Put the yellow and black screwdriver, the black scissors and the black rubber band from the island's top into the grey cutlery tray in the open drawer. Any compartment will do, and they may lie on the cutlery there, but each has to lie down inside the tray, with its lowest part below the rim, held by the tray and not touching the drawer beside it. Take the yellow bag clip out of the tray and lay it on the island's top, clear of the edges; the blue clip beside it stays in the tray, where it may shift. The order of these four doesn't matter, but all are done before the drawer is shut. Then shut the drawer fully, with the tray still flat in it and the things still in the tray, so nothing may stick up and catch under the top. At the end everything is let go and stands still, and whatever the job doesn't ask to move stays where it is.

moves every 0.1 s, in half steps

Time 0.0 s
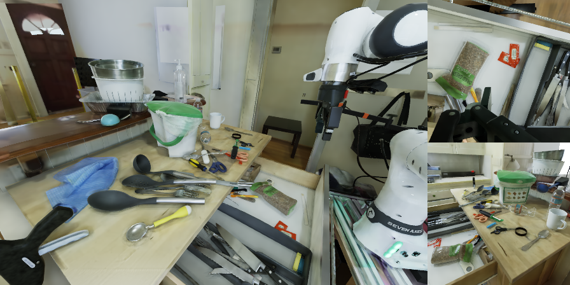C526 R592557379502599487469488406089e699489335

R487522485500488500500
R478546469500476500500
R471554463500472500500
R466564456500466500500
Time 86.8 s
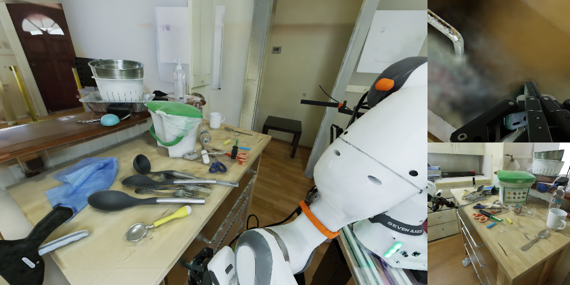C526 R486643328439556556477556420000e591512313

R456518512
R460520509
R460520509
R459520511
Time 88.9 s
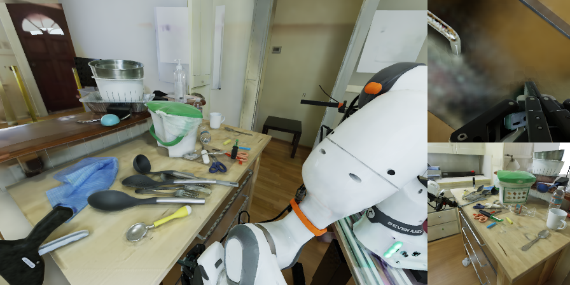C526 R481643330439556556478556420000e589514314

R546496462503498499529
R564482456503500499529
R574470454504500500526
R586452453504502500540
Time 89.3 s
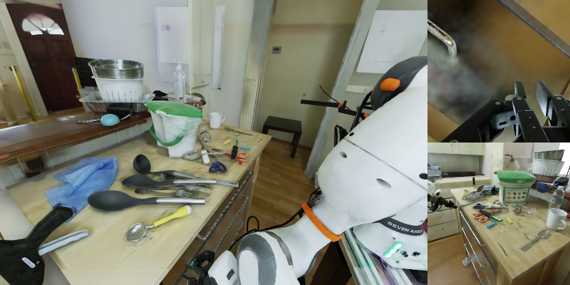C526 R488642323438556554481556420027e593511311

R595440453504504502540
R589442462502504501540
R580448470503506499540
R555464487503506499539
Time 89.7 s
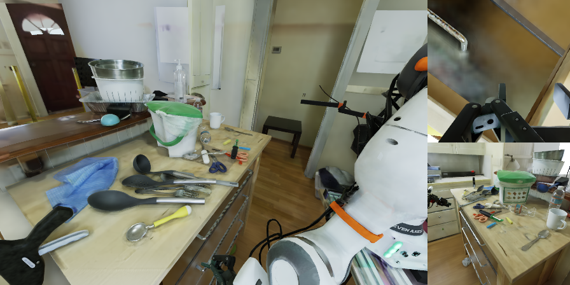C526 R497635316437556554481556420058e600503310

R536480500503506499530
R519492507504506497521
R512498508504506497512
R508500506
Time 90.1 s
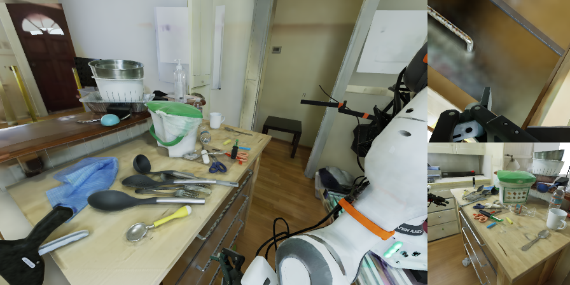C526 R501632315437556555480556420089e602501311

R508500506
R505502503
R504502500
hold
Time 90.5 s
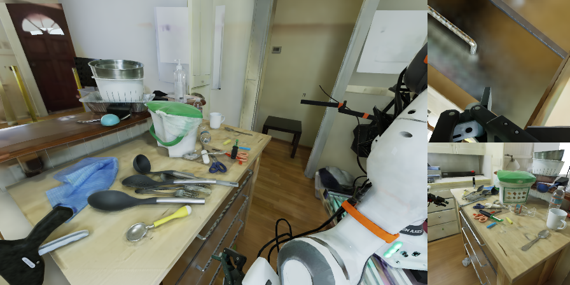C526 R502632316439555556479557421089e602501311

hold
hold
R496500503
hold
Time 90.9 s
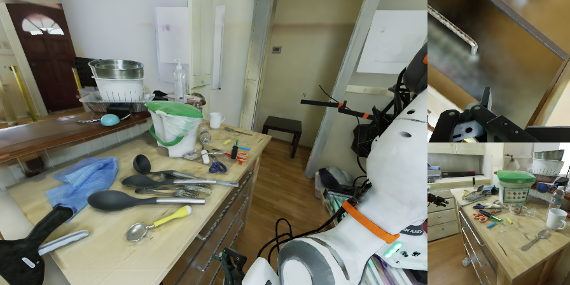C526 R502632316439555557479558421089e602501311

hold
R497500496
R497500496
R497500496
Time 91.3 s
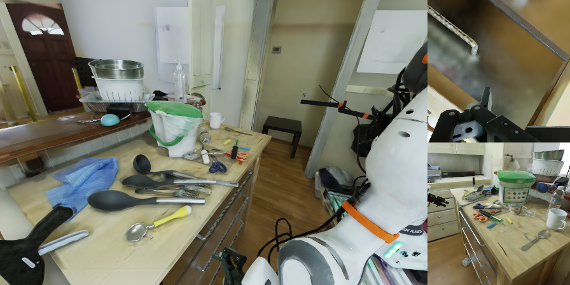C526 R502633316439556557479558421089e602501311

R496500498
hold
hold
hold
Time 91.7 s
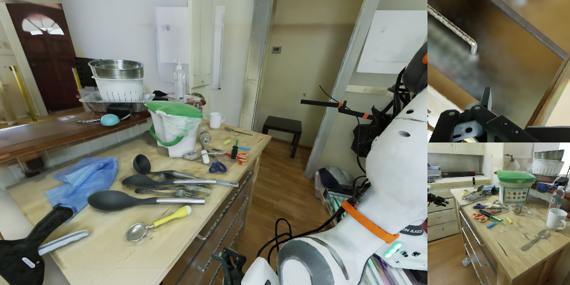C526 R502632316439555557479557421089e602501311

hold
hold
hold
hold
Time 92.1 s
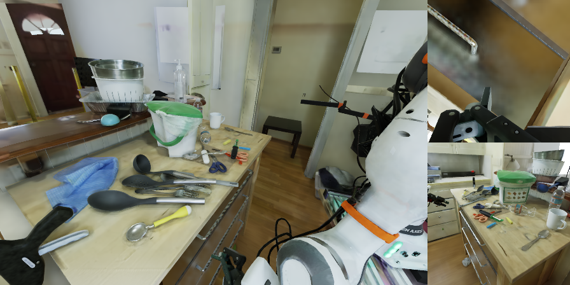C526 R501632316439555557479557421089e602501311

done
